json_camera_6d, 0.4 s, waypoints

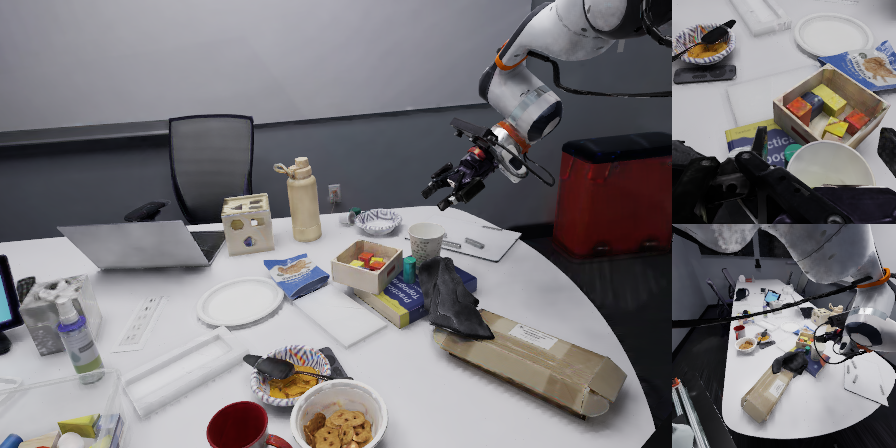R 219 -51 1002, -77 63 5, -26 -38 89, 81. Camera 618, -8 -91 -41
{"arm": {"position": [0.219, -0.051, 1.002], "rotation": [-0.580, -0.676, -0.455, -0.256, -0.380, 0.889], "gripper": 0.081}}

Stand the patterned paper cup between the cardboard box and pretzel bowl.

{"arm": {"position": [0.297, -0.002, 1.064], "rotation": [-0.581, -0.691, -0.429, -0.200, -0.391, 0.899], "gripper": 0.087}}
